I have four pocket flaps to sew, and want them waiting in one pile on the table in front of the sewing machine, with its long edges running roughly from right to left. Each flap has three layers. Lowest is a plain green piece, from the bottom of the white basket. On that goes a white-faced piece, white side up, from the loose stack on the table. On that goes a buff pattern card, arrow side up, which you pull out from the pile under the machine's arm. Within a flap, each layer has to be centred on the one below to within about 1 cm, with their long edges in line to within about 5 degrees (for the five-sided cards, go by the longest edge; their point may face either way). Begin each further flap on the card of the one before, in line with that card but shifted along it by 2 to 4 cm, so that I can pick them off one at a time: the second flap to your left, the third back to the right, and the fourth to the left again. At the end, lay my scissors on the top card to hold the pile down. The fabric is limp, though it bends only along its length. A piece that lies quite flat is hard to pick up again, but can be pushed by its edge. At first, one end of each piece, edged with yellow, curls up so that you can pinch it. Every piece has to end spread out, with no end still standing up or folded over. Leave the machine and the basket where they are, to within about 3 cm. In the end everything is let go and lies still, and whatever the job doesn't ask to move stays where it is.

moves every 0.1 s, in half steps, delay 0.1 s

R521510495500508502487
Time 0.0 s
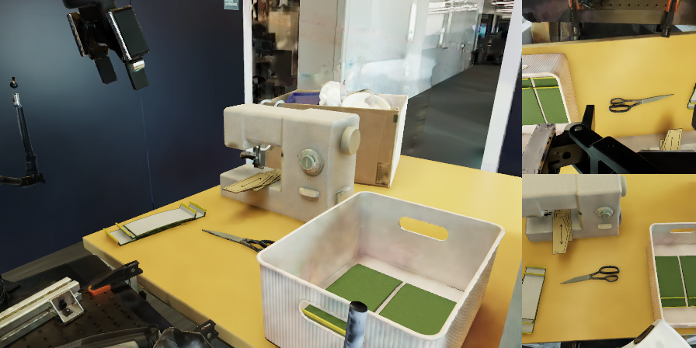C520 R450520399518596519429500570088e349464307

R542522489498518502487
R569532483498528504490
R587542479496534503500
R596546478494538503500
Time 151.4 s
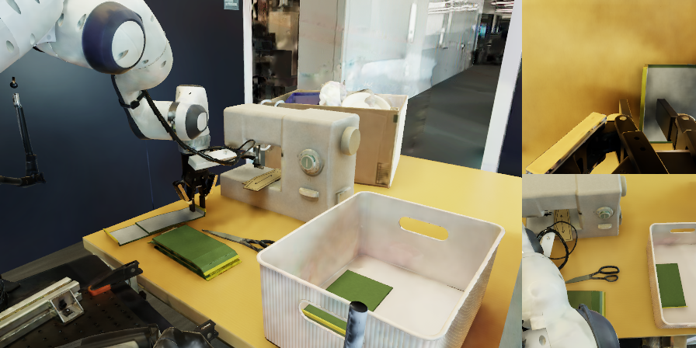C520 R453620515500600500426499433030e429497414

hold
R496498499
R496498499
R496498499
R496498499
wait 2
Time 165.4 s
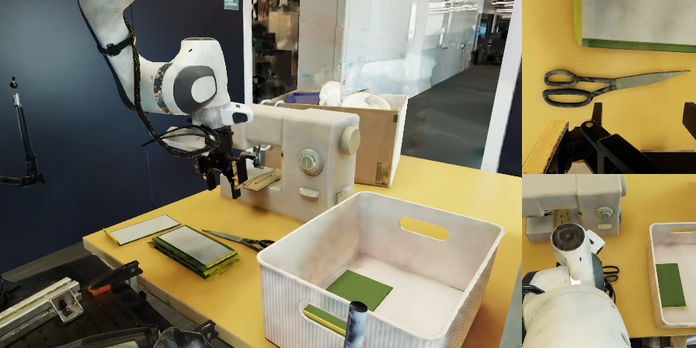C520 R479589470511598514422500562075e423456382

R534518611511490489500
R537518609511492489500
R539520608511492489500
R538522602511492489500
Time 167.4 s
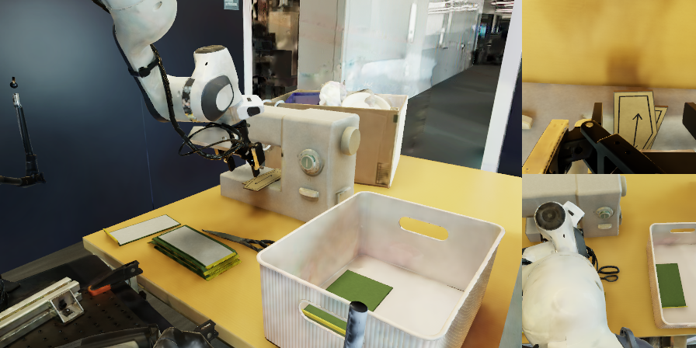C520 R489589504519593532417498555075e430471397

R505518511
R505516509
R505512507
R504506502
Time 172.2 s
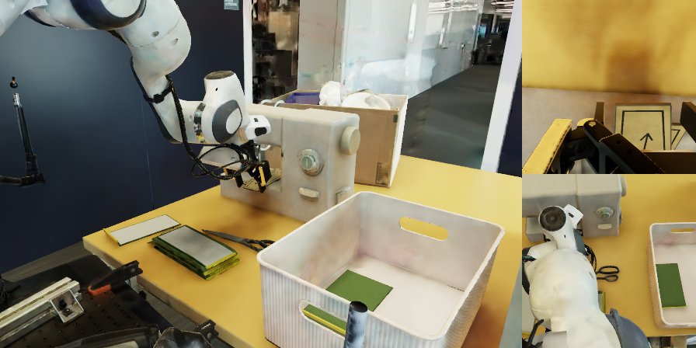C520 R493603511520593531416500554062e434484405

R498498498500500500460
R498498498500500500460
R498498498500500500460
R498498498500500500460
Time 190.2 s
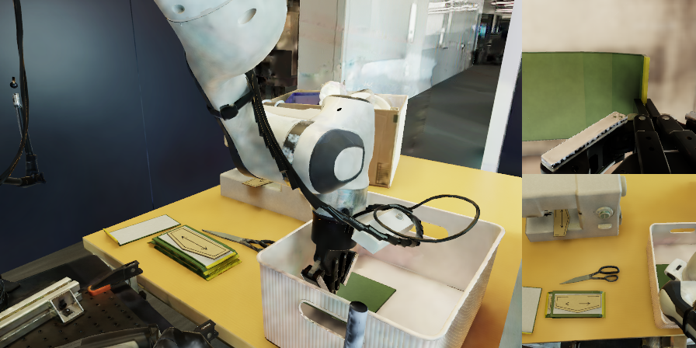C520 R529606392495600492433491426003e456472337

R526370536502496502496
R527368540506496503496
R531366542508494501496
R535362545510494499496
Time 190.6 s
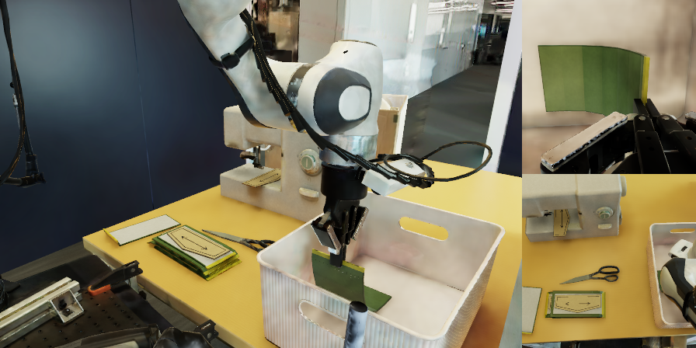C520 R533587398498600493433493426003e451465339

R535360545510496499496
R532358546510500499496
R521354539510510501496
R512352532510520503496
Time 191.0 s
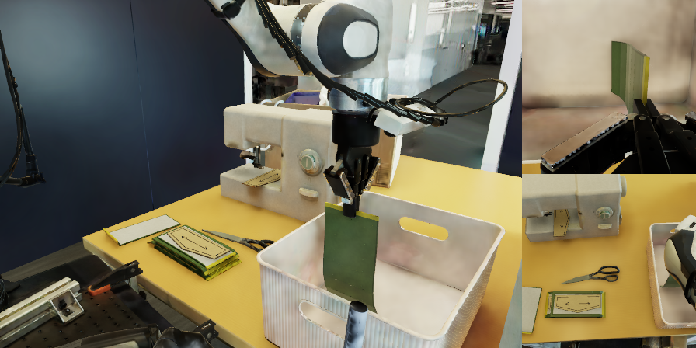C520 R539567404502600497431499428003e445460342

R501354522507532505496
R494356515505542505496
R488362515503548504496
R484366516503550504496
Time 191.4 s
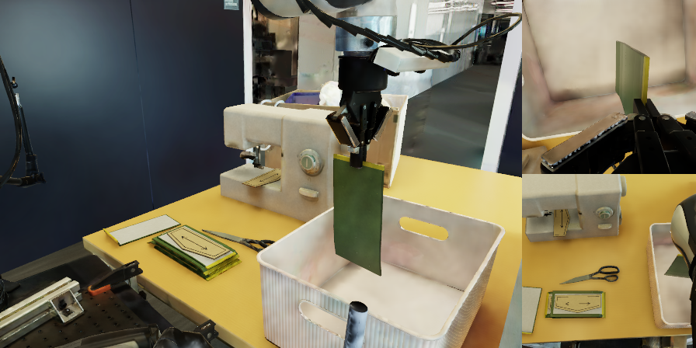C520 R539546406502600498418501442003e438454345

R468384526503550504496
R456402533503550506496
R438432541503548506496
R428454545503546506496
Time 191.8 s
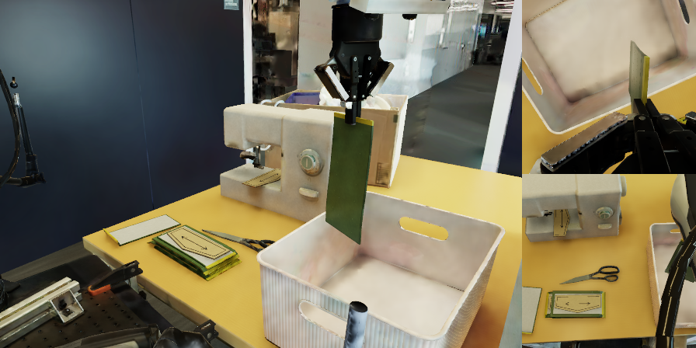C520 R534531409502600498406502466003e431450348

R418476546503544504496
R410492545503542504496
R410498539501538504496
R414504540502536502496
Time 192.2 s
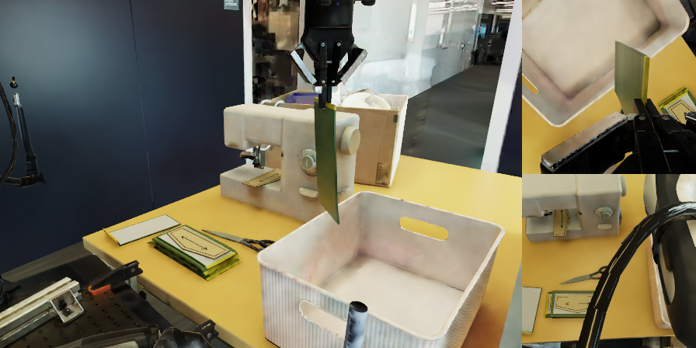C520 R523528416500600498401500487003e423447352

R418506542502536500496
R420512546504538499496
R420516546504538499496
R422522547504538499496
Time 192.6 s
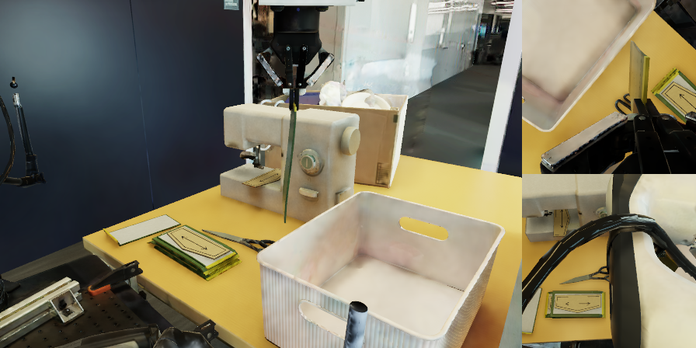C520 R511531422500600498400500507003e414444355

R422526547504536499496
R424534547504538499496
R424540547504538499496
R428542545504536501496
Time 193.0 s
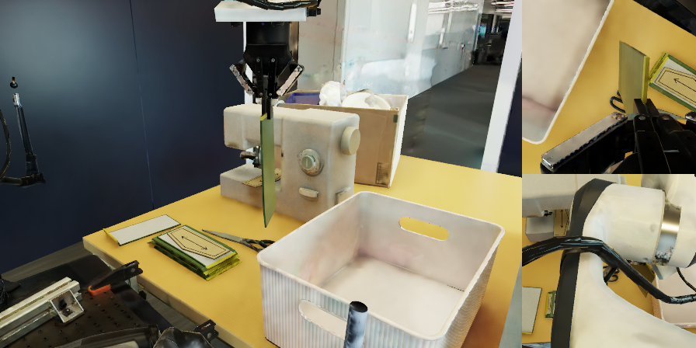C520 R500537428500600498404500527003e407442358

R429544548504536501496
R429546548504536501496
R433544548504534501496
R431546550504534501496
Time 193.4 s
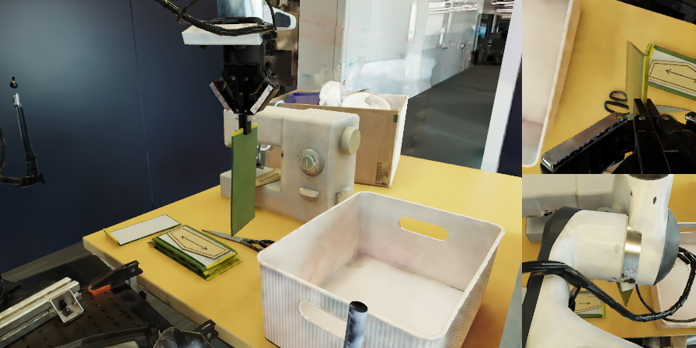C520 R490545433500600498411501545003e403442360

R431546552504536501496
R433544552504534501496
R442544547506528501496
R452540542506522501496
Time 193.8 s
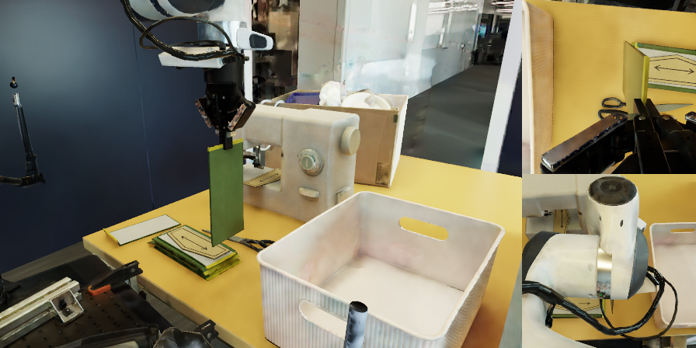C520 R481554437500600497421502561003e401442361

R463536538506516501496
R473524535506510503496
R482520532506504503496
R488518533
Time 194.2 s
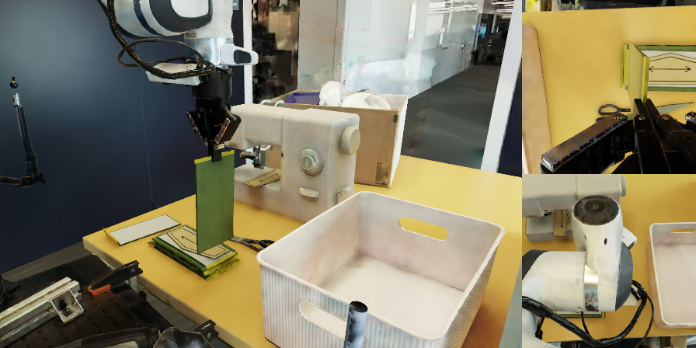C520 R476559438501600498426502568003e401442361

R492518533
R492520533504498502496
R492518533
R492518533
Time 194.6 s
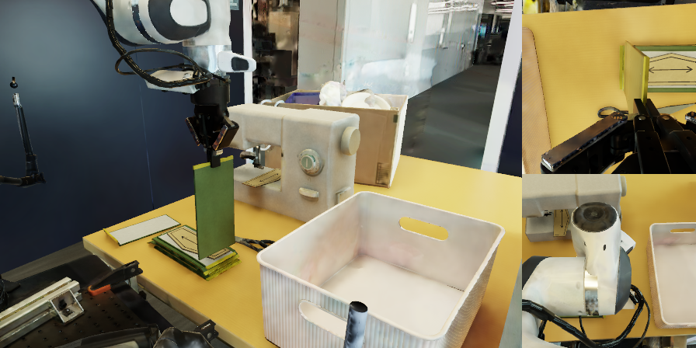C520 R476562438502600498427503569003e403442361

R492518533503498504496
R494512533503498504496
R494506533505496505496
R496500534506496503496
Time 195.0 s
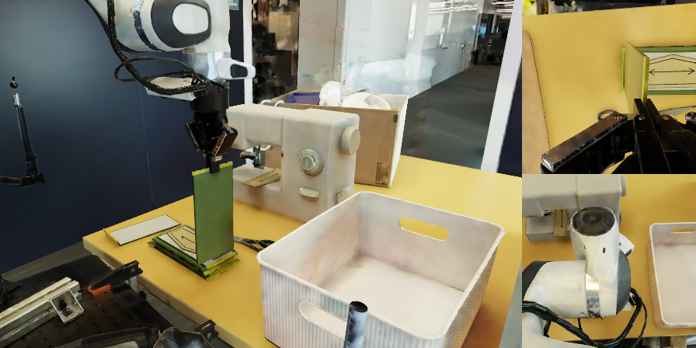C520 R476565438501600498428502569003e405443361

R496496532504496502496
R496496532504496502496
R496496530504494502496
R496494530504496502496
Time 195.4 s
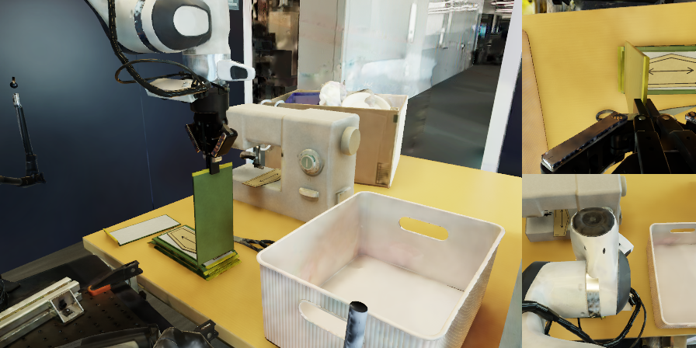C520 R475565440501600498427502569003e406443361

R499494522
R502496514
R501498506
hold
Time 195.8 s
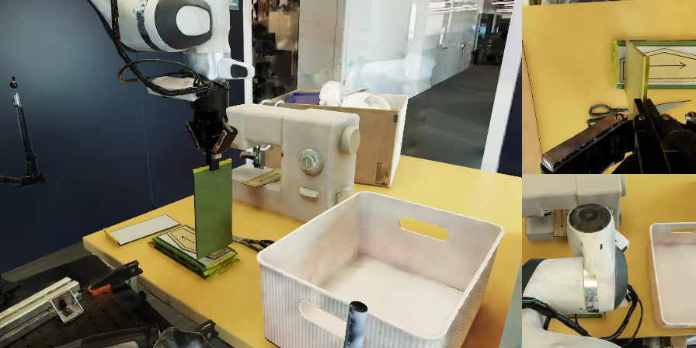C520 R475564443500600500427500568003e408443361

R499500496
R499498494
R499498494
R499498494
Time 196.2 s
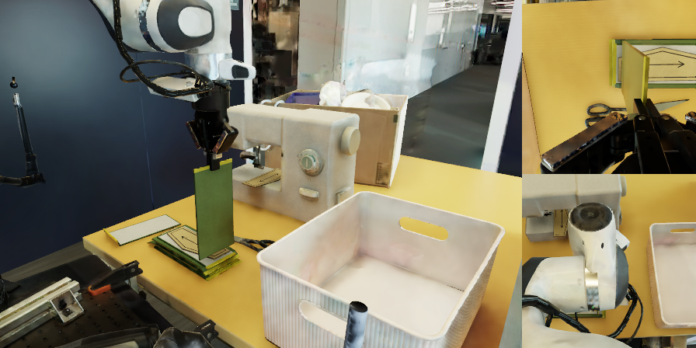C520 R475565443500600501427499568003e409443360

R499498494
R499498494
R501498496
R501496496
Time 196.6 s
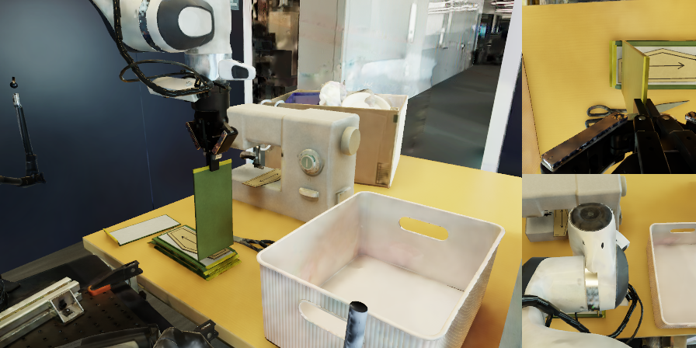C520 R475565443499600500427500568003e409443360

R501496496
R502496496
R500502498
R498506500
R496508501
R493510505
R489512509
R489514509
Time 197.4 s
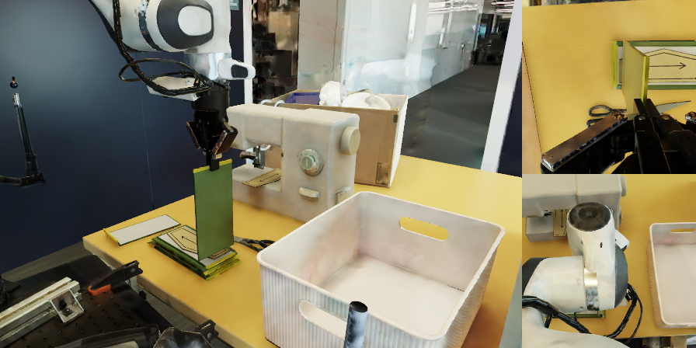C520 R475565443500600499427501568003e409443361

R487516510
R487516510
R487518510
R486520512
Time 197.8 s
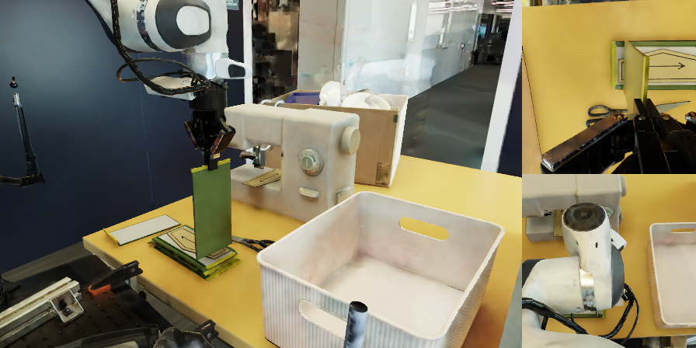C520 R474565444501600499427502568003e408443361

R486522514
R484524516
R479526520
R477528523
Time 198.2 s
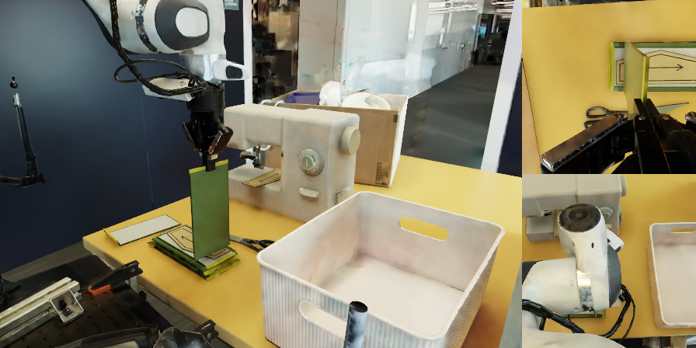C520 R472566444501600498427502568003e409444361

R472532529
R469536534
R460546543506498503496
R453556553506498503496
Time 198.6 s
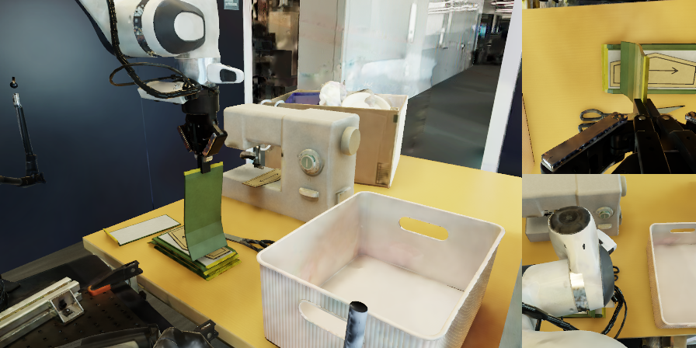C520 R469568447501600497427503568003e412444362

R446568558508500503496
R444578561507500505496
R447580556507500505496
R449586556507500505496
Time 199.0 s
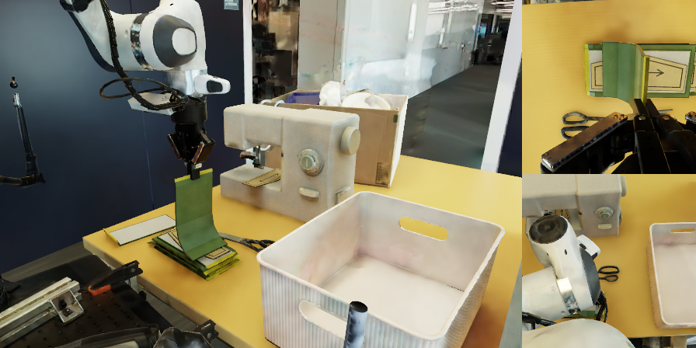C520 R461576454502600497426504568003e418447364

R449588556505500505496
R451584554505500507496
R453582556505500507496
R457578553505500507496
